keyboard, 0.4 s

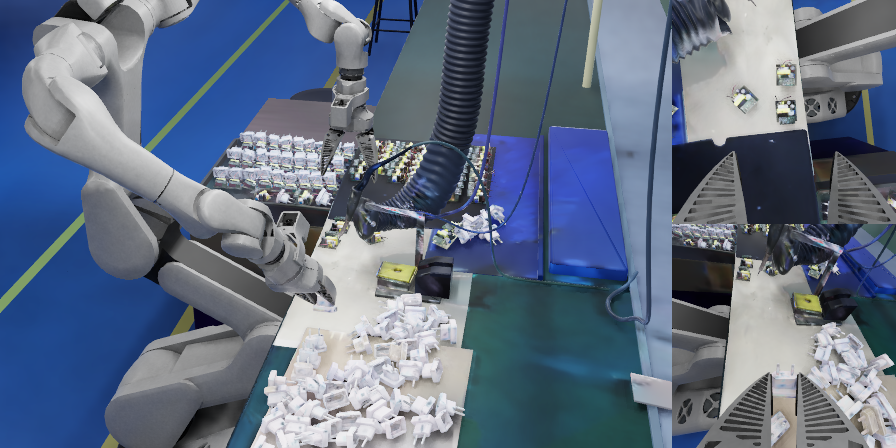R -26 975 1493, 36 76 54, 92 -19 -34, 32. L 31 952 2001, -2 100 -9, -95 1 31, 119. Camera 1066, 0 48 88, 100 0 0

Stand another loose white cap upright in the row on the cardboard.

R> a2 f17 s2 i6 e2 j5 x10
